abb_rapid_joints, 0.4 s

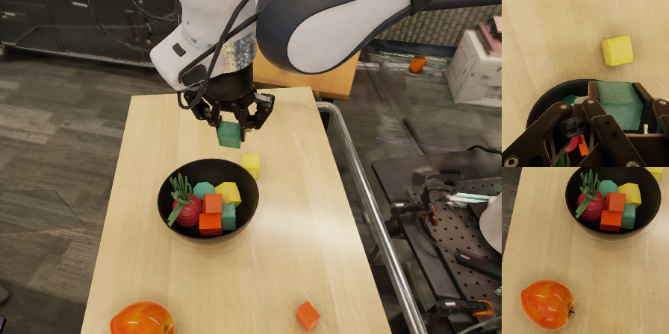R joints -10 10 3 -110 -12 118 -74, 580 -108 139, -3 -17 -99, -96 28 -2, 37. Camera 594 339 552, -7 -66 -75, -99 10 0
MoveAbsJ [-10.1,9.9,3.3,-110.0,-12.1,118.2,-74.1], vmax, fine, tool0;
g_MoveTo 37.4;

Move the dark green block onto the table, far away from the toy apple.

MoveAbsJ [-11.9,7.5,2.6,-112.9,-8.0,119.9,-77.0], vmax, fine, tool0;
g_MoveTo 0.1;
